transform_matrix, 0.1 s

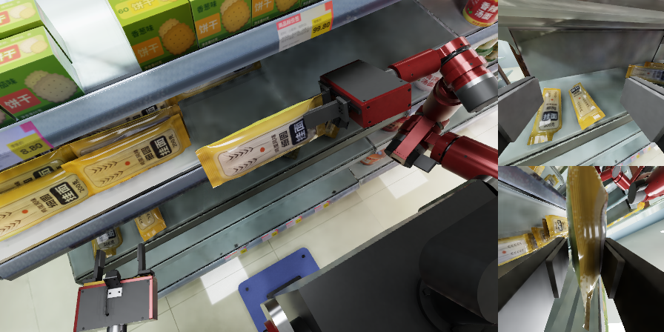R 319 -39 737, 12 98 -16, -84 19 51, 29. L 329 398 482, 94 -33 -10, -33 -94 -4, 78. Camera 103 194 1173, 37 -20 -91, -48 -88 0
right matrix: -0.525 -0.842 0.124 0.319 -0.073 0.189 0.979 -0.039 -0.848 0.505 -0.161 0.737; gripper: 0.029
left matrix: 0.084 -0.333 0.939 0.329 -0.072 -0.942 -0.328 0.398 0.994 -0.040 -0.104 0.482; gripper: 0.078

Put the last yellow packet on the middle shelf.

right matrix: -0.560 -0.799 0.219 0.335 -0.030 0.284 0.958 -0.016 -0.828 0.530 -0.183 0.722; gripper: 0.000
left matrix: 0.083 -0.332 0.939 0.330 -0.072 -0.942 -0.327 0.398 0.994 -0.041 -0.102 0.482
